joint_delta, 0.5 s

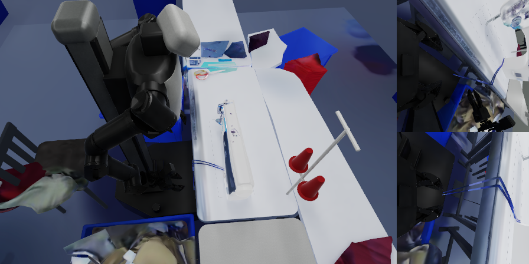R joints 55 -5 2 -85 7 -18 6, 60 -200 -141, 65 16 -74, 24 -97 0, 47. L joints 62 0 5 -112 -33 -13 -41, 71 106 -49, 40 -58 -71, -83 -56 -1, 92. Camera 95 -715 1111, 6 56 -82, 99 -11 0

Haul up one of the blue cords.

R445459563564467500451489 L357498318713442553680462
